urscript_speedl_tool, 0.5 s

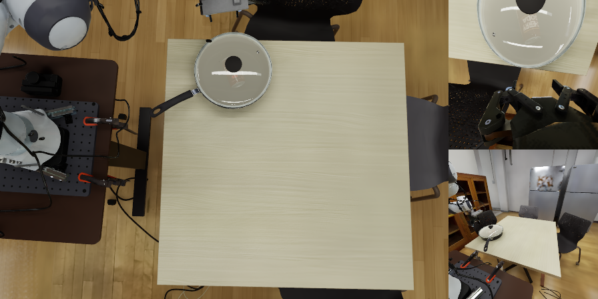R 0 988 559, 9 99 -13, -99 7 -13, 87. Camera 1103, 0 99 10, 100 0 0

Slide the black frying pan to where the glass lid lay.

speedl(in_tool([-0.001, 0.000, 0.000, 0.00, 0.00, 0.00]), a=5)
rq_move(0)
